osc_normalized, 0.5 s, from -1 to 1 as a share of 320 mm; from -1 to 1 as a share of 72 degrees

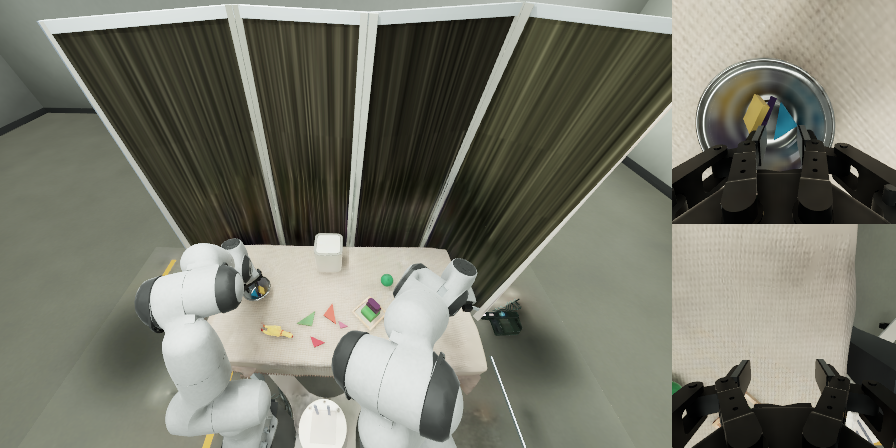R 325 -423 193, 0 1 -100, -100 3 0, 61. L 503 361 65, 0 -1 -100, -72 70 -1, 30. Camera -110 -56 1147, 69 2 -72, 2 -100 0

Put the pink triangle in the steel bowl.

[0.000, 0.000, 0.000, 0.000, 0.000, 0.000, -0.43, -0.118, -0.330, 0.065, 0.005, -0.003, 0.051, 0.15]
